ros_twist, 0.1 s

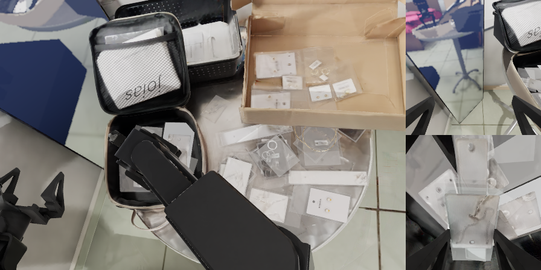R 500 -4 38, 0 -1 -100, 90 -43 1, 56. L 443 239 117, 93 3 -38, 3 -100 -1, 99. Camera 378 -206 750, 28 16 -95, 14 -98 -13

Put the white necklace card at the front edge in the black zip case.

right_twist: {linear: {x: 0.004, y: -0.006, z: 0.000}, angular: {x: 0.00, y: 0.00, z: 0.00}}
right_gripper: {position: 0.051}
left_twist: {linear: {x: 0.000, y: 0.000, z: 0.000}, angular: {x: 0.00, y: 0.00, z: 0.00}}
left_gripper: {position: 0.099}
